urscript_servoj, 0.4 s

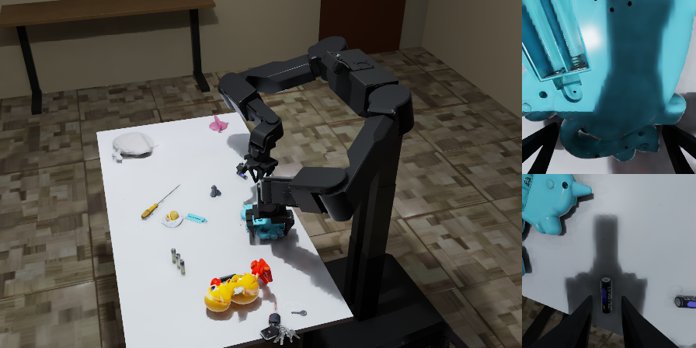R joints -67 21 100 -120 -76 -75 72, 320 -46 56, 7 2 -100, 45 -89 1, 27. L joints 75 -40 -106 98 55 -38 -60, 364 174 17, -1 0 -100, -97 24 1, 98. Camera 857 1492 1202, -27 -78 -56, -94 33 0
servoj([-1.1724, 0.3738, 1.7392, -2.0974, -1.3275, -1.3008, 1.2561]) # right
rq_move(186) # right
servoj([1.3067, -0.6925, -1.8449, 1.7019, 0.9640, -0.6688, -1.0532]) # left
rq_move(4) # left

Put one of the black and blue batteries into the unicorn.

servoj([-1.1702, 0.3728, 1.7579, -2.0798, -1.3860, -1.2778, 1.1912]) # right
rq_move(185) # right
rq_move(0) # left
